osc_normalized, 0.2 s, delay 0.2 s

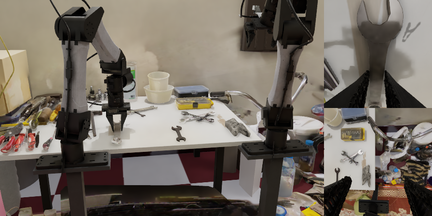R 272 -356 310, 44 2 -90, -2 -100 -3, 94. L 249 184 16, -3 0 -100, 0 -100 0, 29. Camera -845 166 456, 94 -13 -32, -14 -99 0

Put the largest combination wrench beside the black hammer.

[0.000, 0.000, 0.000, 0.000, 0.000, 0.000, -1.00, 0.006, 0.001, 0.002, -0.001, -0.002, 0.014, -0.01]
